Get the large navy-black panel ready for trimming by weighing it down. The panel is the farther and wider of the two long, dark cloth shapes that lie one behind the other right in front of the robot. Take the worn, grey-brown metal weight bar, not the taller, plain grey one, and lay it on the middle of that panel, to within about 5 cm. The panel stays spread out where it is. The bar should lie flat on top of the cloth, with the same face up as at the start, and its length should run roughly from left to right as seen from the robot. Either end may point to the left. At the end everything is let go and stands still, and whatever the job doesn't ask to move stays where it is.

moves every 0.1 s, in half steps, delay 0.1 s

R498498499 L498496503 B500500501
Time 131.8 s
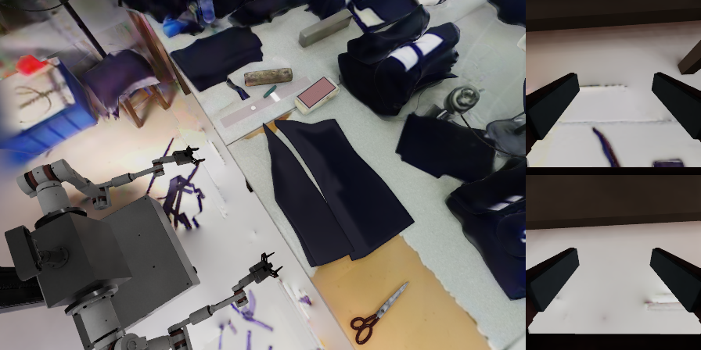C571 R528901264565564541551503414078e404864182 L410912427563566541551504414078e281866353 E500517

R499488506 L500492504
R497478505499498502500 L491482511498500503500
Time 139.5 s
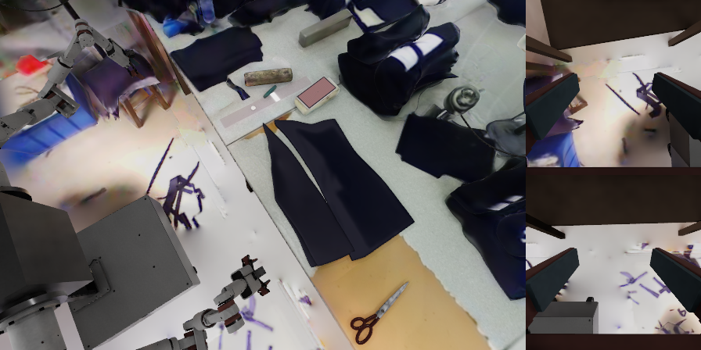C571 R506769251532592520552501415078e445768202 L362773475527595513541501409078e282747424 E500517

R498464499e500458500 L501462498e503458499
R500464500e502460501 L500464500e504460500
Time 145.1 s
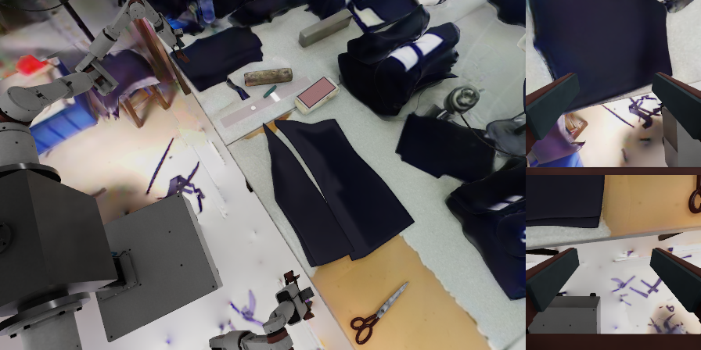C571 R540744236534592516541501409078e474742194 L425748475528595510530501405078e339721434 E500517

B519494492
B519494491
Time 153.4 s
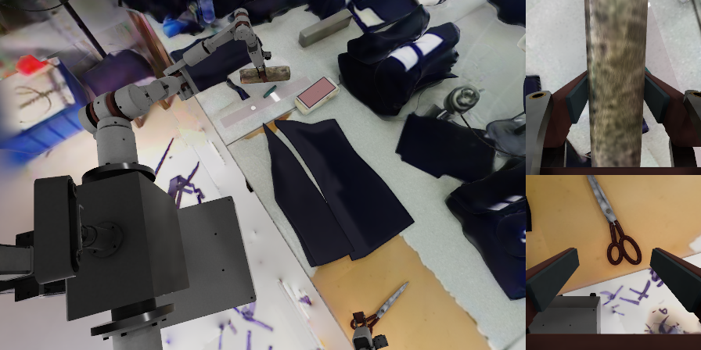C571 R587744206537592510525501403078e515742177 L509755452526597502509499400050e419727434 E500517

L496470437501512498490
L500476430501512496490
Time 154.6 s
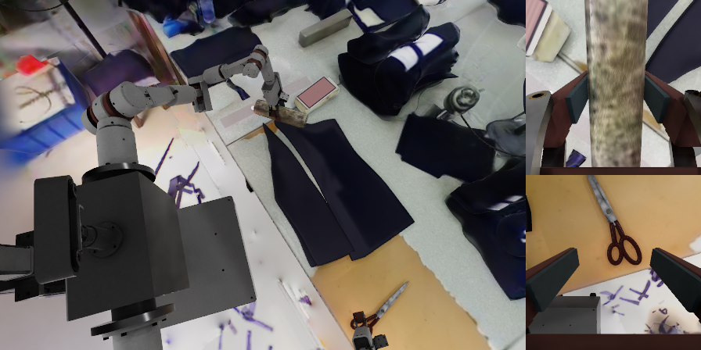C571 R588744206537592510525501403078e515742177 L529751396524597489462499408050e446729421 E500517

L583490398499530498490
L586490399499530498490
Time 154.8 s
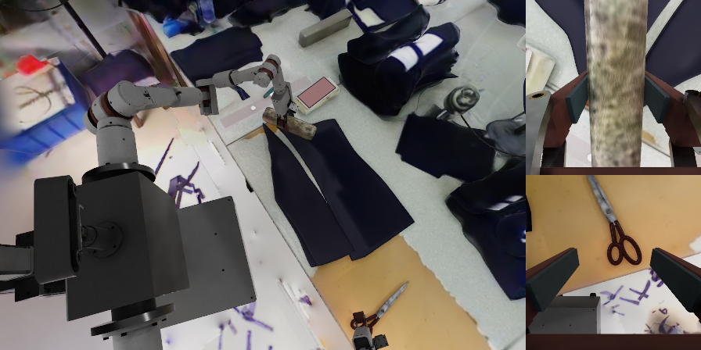C571 R588744206537592510525501403078e515742177 L537751385522596486451498413050e455727416 E500517

L587492405501528498490
L588494409501528498490
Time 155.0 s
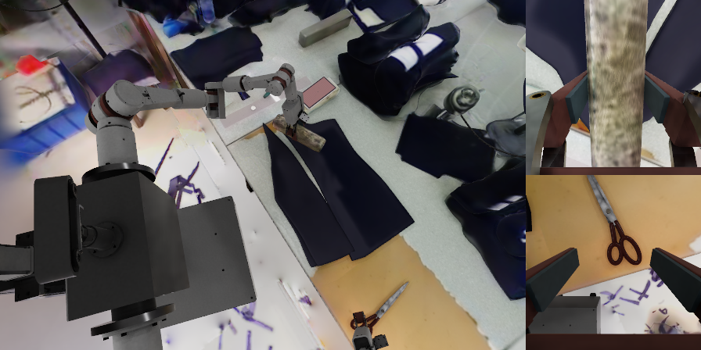C571 R588744206537592510525501403078e515742177 L549752372520596483440498420050e465723409 E500517

L585496419501526498490
L585496427501524498490
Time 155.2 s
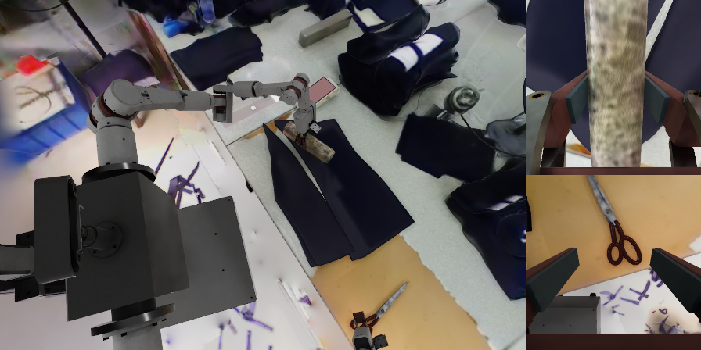C571 R587744206537592510525501403078e515742177 L556752366519596481434499425050e471721405 E500517

L581500434499522498490
L579504442499520498490
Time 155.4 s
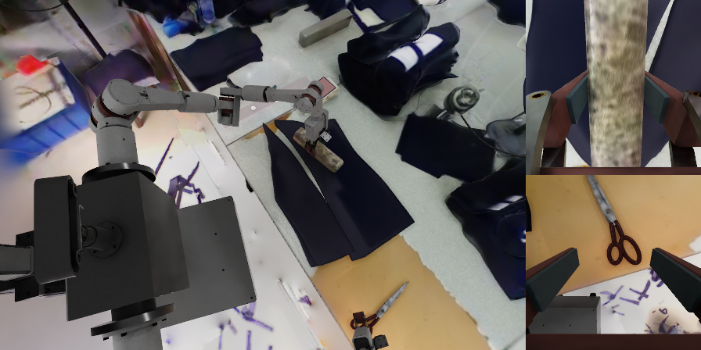C571 R587744206537592510525501403078e515742177 L567754357517596479426498432050e479716398 E500517

L571508450500518500490
L564508455500516500490
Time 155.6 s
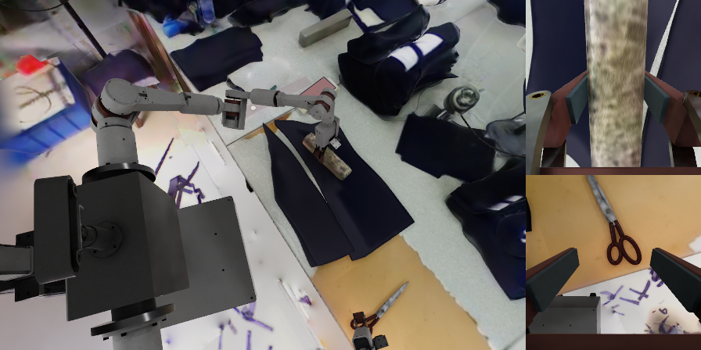C571 R587744206537592510525501403078e515742177 L572756353516596478423498436050e483712394 E500517

L556512459501514498490
L551514464501512498490
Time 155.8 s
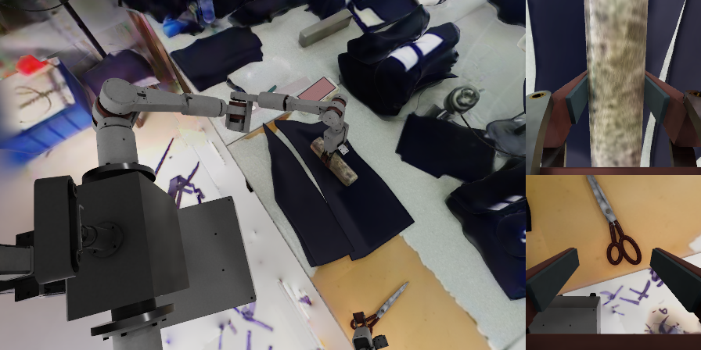C571 R587744205537592510525501403078e515742177 L578758349515596477420498440050e487709389 E500517

L541518471501510498490
L535520476499508498490
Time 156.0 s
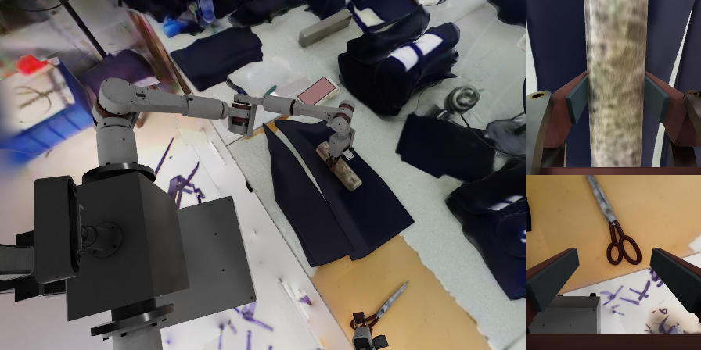C571 R587744205537592510525501403078e515742177 L584762345514596477417499444050e490706384 E500517

L525520482
L518518486500504500490
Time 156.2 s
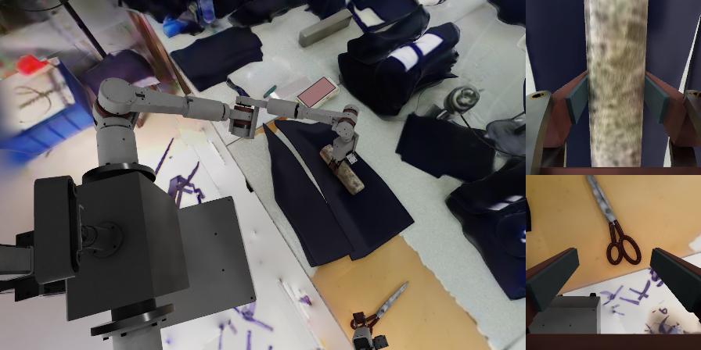C571 R587744205537592510525501403078e515742177 L585764344514596476416498445050e491705382 E500517

L513514491e506496477
L507512496
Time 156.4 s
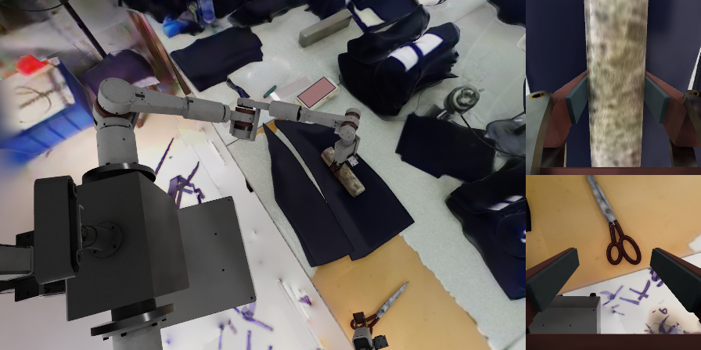C571 R587744205537592510525501403078e515742177 L587767343513596476416499447050e492705380 E500517

L505510497
L502510499
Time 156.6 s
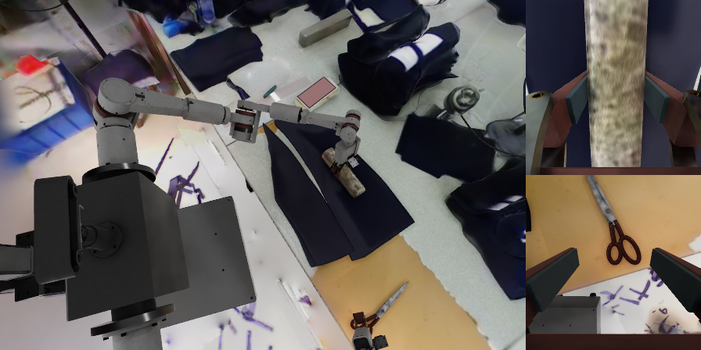C571 R587744205537592510525501403078e515742177 L587767343514596476416499446050e492705379 E500517

L502508499
L501506498
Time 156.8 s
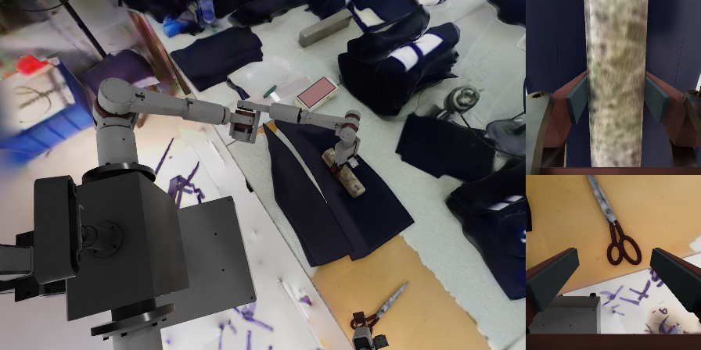C571 R588744206537592510525501403078e515742177 L587768343514596476416499446050e491705379 E500517

L501504498
hold
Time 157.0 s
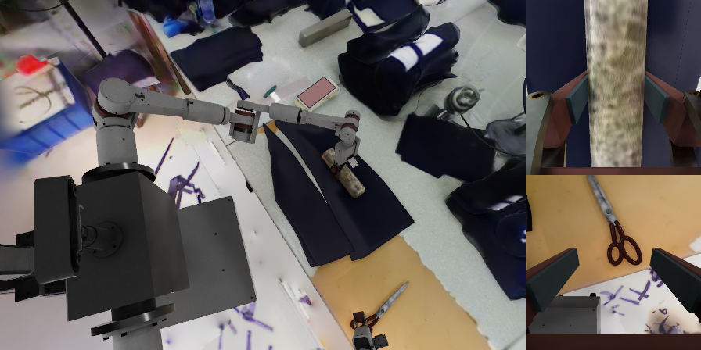C571 R588744206537592510525501403078e515742177 L587768343515596476416499446050e491705379 E500517

hold
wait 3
L502500501500502500525
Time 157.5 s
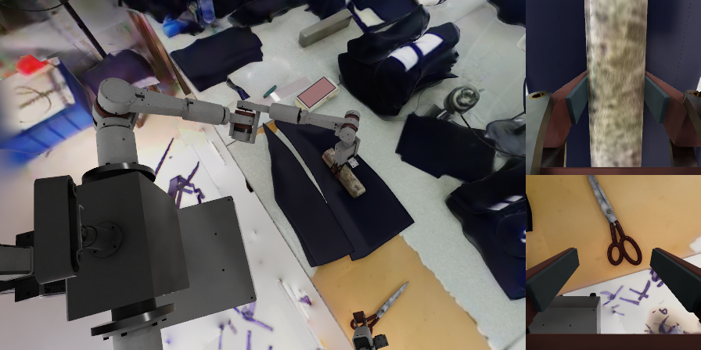C571 R588744206537592510525501403078e515742177 L587768343515596476416499446050e491705379 E500517

L502500501500502500525
L501498498501500498522
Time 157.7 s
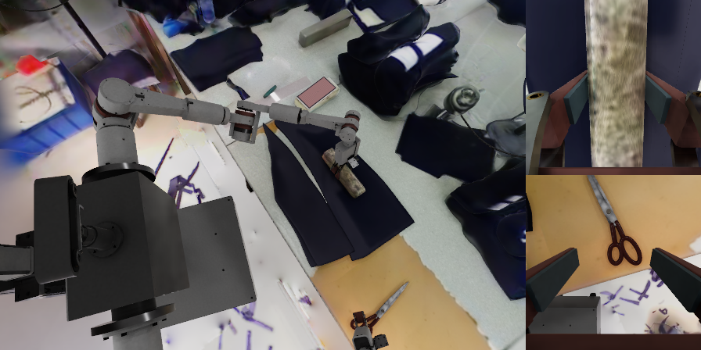C571 R588744206537592510525501403078e515742177 L588768342515596475415500447071e491705379 E500517

L500498500500500500506
hold
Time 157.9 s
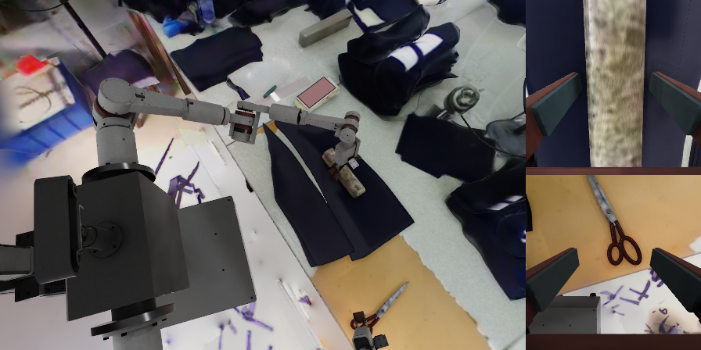C571 R588744206537592510525501403078e515742177 L588769342515596475415499447074e492705379 E500517

hold
hold
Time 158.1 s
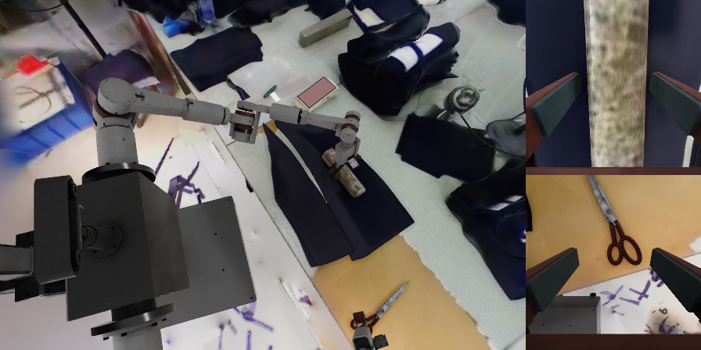C571 R588744206537592510525501403078e515742177 L588769343515596475415499447074e492705379 E500517

L499494502
L497488503
